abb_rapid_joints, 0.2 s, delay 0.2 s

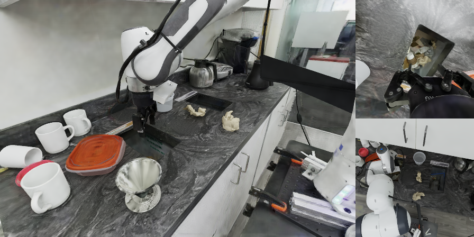R joints 22 27 1 -107 -1 134 -3, 589 248 42, 0 0 -100, -43 90 0, 85. Camera 134 575 402, 59 -64 -50, -75 -66 -4
MoveAbsJ [21.9,26.5,1.0,-107.2,-1.3,134.4,-3.0], vmax, fine, tool0;
g_MoveTo 84.9;

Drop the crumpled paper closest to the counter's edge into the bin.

MoveAbsJ [22.0,26.4,0.7,-107.2,-1.2,134.0,-3.2], vmax, fine, tool0;
g_MoveTo 88.0;
